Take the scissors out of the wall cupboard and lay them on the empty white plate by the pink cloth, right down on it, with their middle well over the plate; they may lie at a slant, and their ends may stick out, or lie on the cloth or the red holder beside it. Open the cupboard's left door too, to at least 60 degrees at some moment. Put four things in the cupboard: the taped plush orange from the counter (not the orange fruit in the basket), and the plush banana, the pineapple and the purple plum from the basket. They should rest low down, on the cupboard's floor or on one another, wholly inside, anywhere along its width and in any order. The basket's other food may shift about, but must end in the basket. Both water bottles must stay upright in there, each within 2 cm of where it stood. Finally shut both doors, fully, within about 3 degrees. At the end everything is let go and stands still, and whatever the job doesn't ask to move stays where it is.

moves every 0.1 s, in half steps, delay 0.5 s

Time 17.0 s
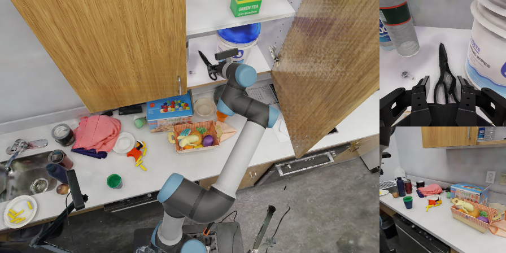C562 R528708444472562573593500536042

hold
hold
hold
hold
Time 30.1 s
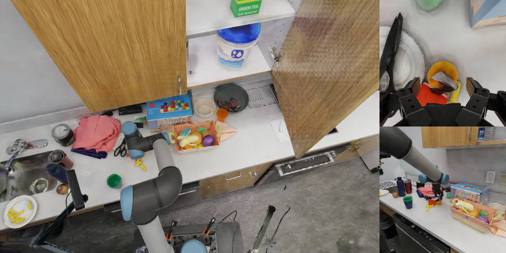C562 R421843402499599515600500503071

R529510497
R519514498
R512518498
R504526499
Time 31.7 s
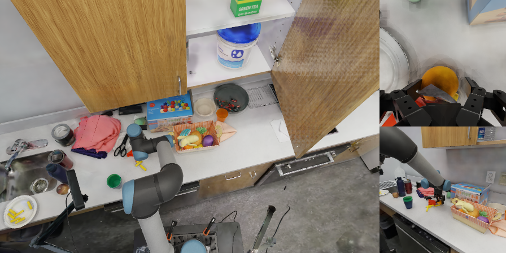C562 R425852403499599514600500503063

R499500498
R499500498
R499498498
R499498498
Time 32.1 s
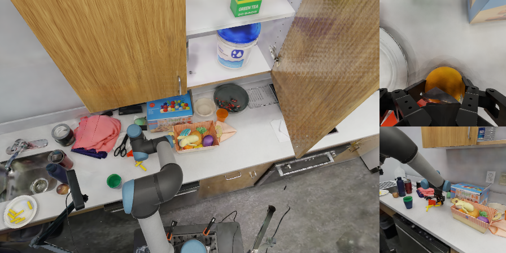C562 R425853403499599514600500503051

R499498498
R499498498
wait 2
R505470493
R510440490
R524400486
R536366484503500500490
R557342482508500501490
R579326480511500501490
R600320478517498502490
R618316477520498502490
R629316478521498501490
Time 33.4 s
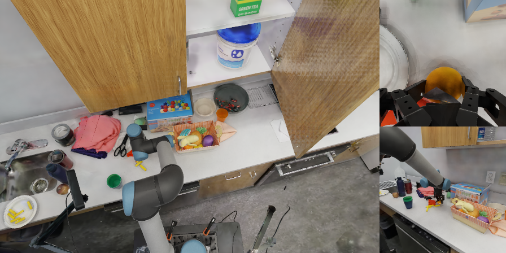C562 R427848402500599513600500503051

R635316479521500501490
R636314480521500501490
R637314482521500501490
R634312484520500502490
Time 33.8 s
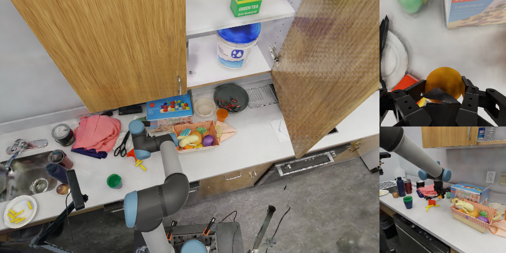C562 R435829399500599517600500503051

R632310486520498502490
R631308490520498502490
R629304494520498502490
R627300498520498502490
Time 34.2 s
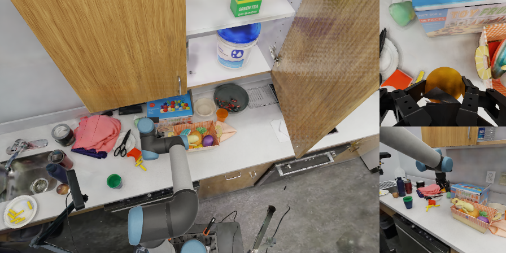C562 R451808397500597524600499504051

R624298500520500502490
R620296506518500501490
R619296507517500502490
R615294512517500502490
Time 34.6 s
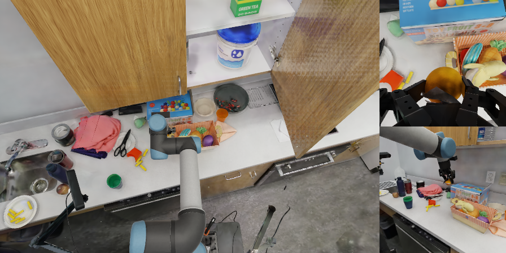C562 R467787395499595531600500504051

R614292514516500500490
R610292519516500500490
R610292525516498500490
R609298543514498502490
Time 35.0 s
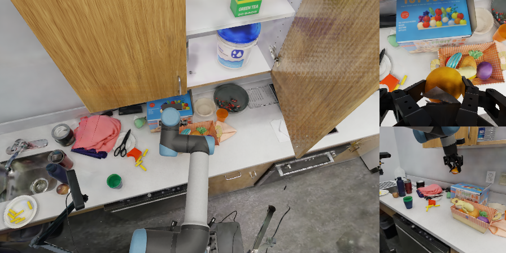C562 R482765396498593538600500504051

R610308560514498502490
R610330591513500500490
R610352617513500500490
R601390647513500500490
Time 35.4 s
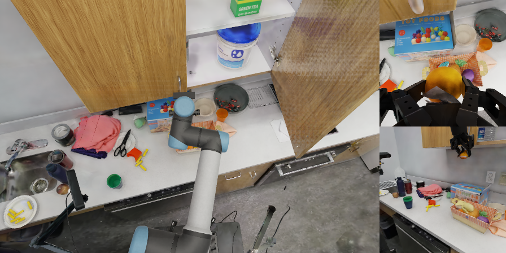C562 R496742398498590543600500504051

R594422671510500500490
R581462684510500500490
R571492690508500501490
R553528673506498501490
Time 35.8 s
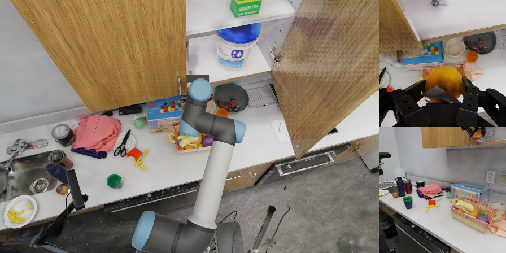C562 R509719406497588547600500505051

R537556655
R524568612
R510570576
R502550544
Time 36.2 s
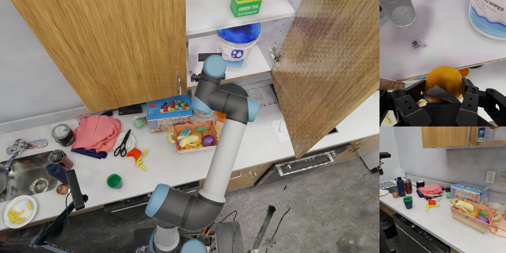C562 R521710425498586551600500505051

R500530523
R498514510503500500515
R498504504503500500515
R496496501503500500515
